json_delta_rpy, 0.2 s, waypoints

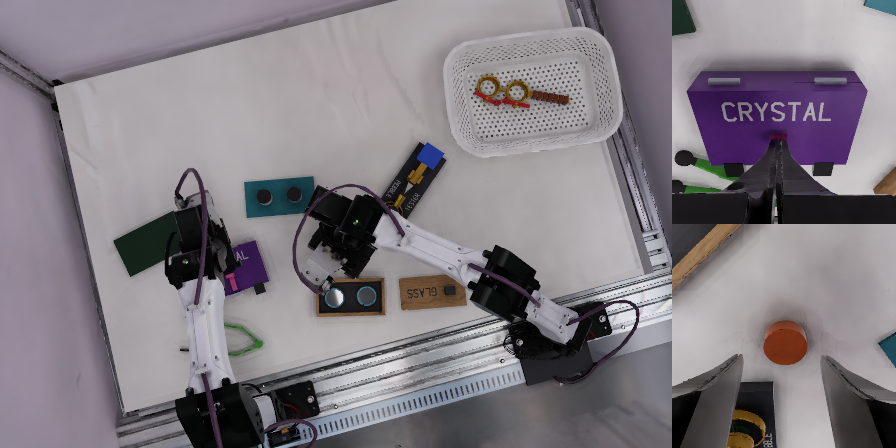R 293 64 43, -19 28 -94, 77 63 3, 53. L 311 310 74, 21 1 -98, 8 -100 0, 0. Camera 219 108 1322, 8 -2 -100, -26 -97 0

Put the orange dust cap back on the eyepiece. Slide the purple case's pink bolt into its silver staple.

{"right": {"position": {"x": 4.4, "y": 0.9, "z": -26.0}, "rotation": {"roll": -0.7, "pitch": 0.7, "yaw": 0.1}, "grip": 0.63}, "left": {"position": {"x": 4.4, "y": 0.9, "z": -18.0}, "rotation": {"roll": 0.3, "pitch": 2.0, "yaw": -0.5}}}
